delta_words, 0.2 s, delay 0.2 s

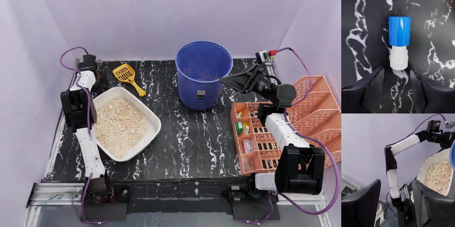R 182 595 492, -87 -25 42, 8 78 62, 46. L -374 953 717, -8 87 48, 99 0 17, 37. Camera 972, -1 86 51, 100 1 0

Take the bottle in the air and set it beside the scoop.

R right 0 open 1 L up 43 near 2 tipaway 2 open 8
